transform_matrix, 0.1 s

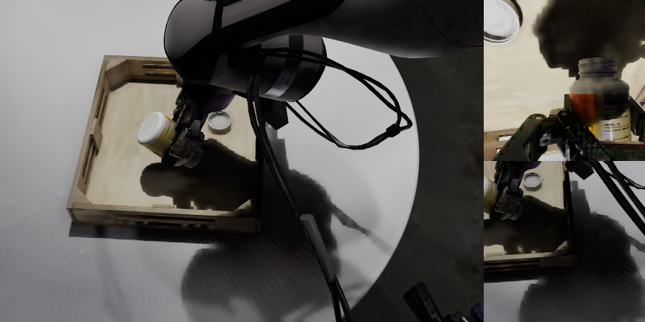R 657 89 61, 12 49 -86, -83 52 18, 55. Camera 160 278 806, 47 -30 -83, -54 -84 0
matrix: -0.540 -0.833 0.116 0.657 -0.699 0.522 0.488 0.089 -0.468 0.182 -0.865 0.061; gripper: 0.055

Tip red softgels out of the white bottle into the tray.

matrix: -0.360 -0.922 0.145 0.649 -0.812 0.386 0.437 0.084 -0.459 0.039 -0.887 0.064; gripper: 0.015
